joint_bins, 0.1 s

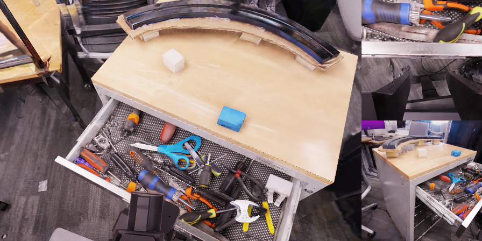R joints 22 41 29 -59 8 19, 147 33 -45, 34 -2 -94, 3 -100 3, 42. Camera 107 -30 591, 45 23 -87, 46 -89 0

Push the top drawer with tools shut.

125 130 122 138 128 125 125
